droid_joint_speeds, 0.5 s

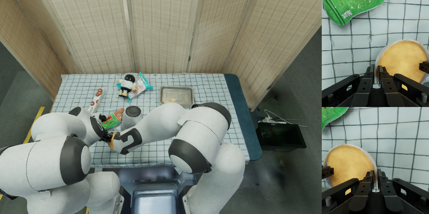R joints 42 11 11 -143 20 162 -14, 308 156 85, -1 22 -98, 4 -98 -22, 7. L joints 11 -13 -4 -170 -30 151 -12, 305 269 83, 0 -23 -97, 3 -97 23, 7. Camera -110 -26 1099, 54 -1 -84, -1 -100 1

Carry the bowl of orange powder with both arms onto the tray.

[-0.15, -0.15, -0.14, -0.01, 0.04, -0.19, -0.29, 1.00, -0.10, 0.08, -0.22, 0.24, -0.05, -0.09, -0.30, 1.00]
